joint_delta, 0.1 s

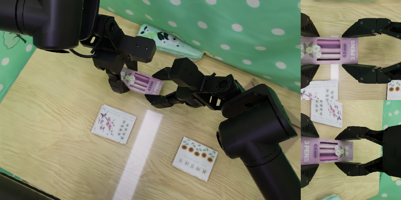R joints -28 -42 43 -118 -14 43 58, 388 1 78, -2 71 -71, 100 3 0, 56. L joints -90 43 -97 -117 51 67 -33, 386 78 75, 1 -21 -98, -100 -3 0, 56. Camera 184 -72 765, 23 9 -97, 38 -93 0

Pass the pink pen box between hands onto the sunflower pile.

R500501500499500500499490 L497500500500501501499539
